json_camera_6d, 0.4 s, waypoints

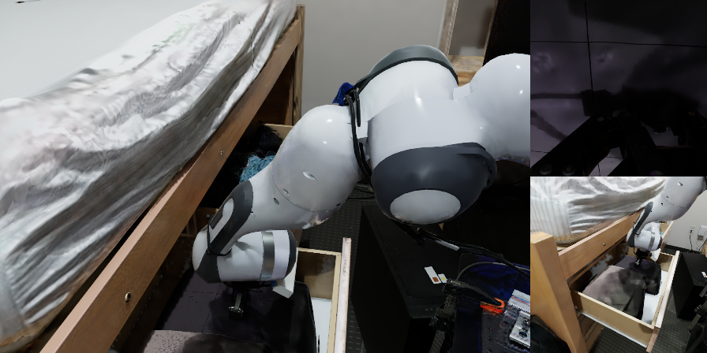R -63 310 1037, -15 83 53, -16 51 -84, 31. Camera 1414, 0 -86 -51
{"arm": {"position": [-0.063, 0.310, 1.037], "rotation": [0.975, 0.215, -0.061, -0.165, 0.509, -0.845], "gripper": 0.031}}

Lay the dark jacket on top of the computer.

{"arm": {"position": [-0.057, 0.155, 0.937], "rotation": [0.981, 0.081, -0.178, -0.194, 0.501, -0.843], "gripper": 0.000}}
